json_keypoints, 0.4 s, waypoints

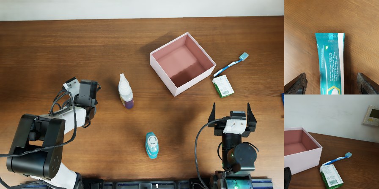R 244 -276 193, 99 -14 -5, -13 -96 24, 98. L 350 270 19, 51 40 -76, 59 -81 -3, 56. Camera -1 7 920, 37 0 -93, -1 -100 -1
{"right": {"points": [125.7, -259.6, 198.2, 251.8, -219.4, 178.5, 236.9, -333.4, 206.7]}, "left": {"points": [287.8, 221.4, 110.1, 372.1, 239.0, 18.3, 327.1, 300.3, 20.2]}}

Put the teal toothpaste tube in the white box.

{"right": {"points": [125.6, -259.6, 198.4, 251.7, -219.4, 178.6, 236.9, -333.4, 206.9]}, "left": {"points": [288.1, 221.5, 107.8, 371.5, 239.1, 15.3, 327.2, 300.2, 17.8]}}
